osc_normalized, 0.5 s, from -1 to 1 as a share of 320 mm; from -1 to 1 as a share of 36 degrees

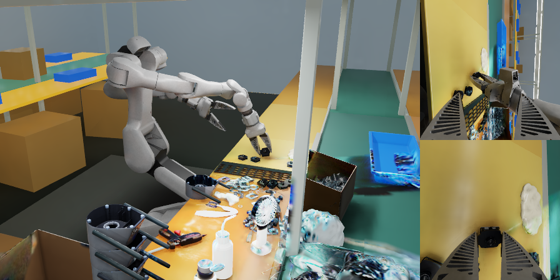R 562 267 36, 36 24 -90, 92 8 38, 51. L 362 263 192, 93 1 -38, 38 -1 93, 119. Camera 955 -1670 813, -32 88 -34, 94 34 0

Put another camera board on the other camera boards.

[0.002, -0.003, 0.001, -0.005, -0.007, -0.010, -0.10, 0.000, 0.000, 0.000, 0.000, 0.000, 0.000, -0.98]
